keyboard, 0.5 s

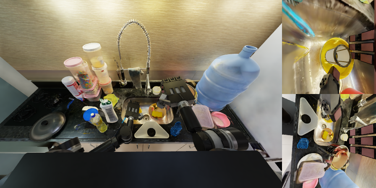R 146 447 360, -73 48 49, 64 20 74, 79, tips -28 90 163, -5 173 197, -11 196 172, -9 215 142. L -54 800 463, 69 59 41, 60 -17 -78, 84, tips -26 -97 159, -3 -185 191, -9 -207 164, -10 -224 134. Base. Camera 724, 0 74 67, 100 0 0

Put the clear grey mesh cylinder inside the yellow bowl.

R> x1 L> a2 r91 s5 i2 q1 l2 x1 index -1 1 -1
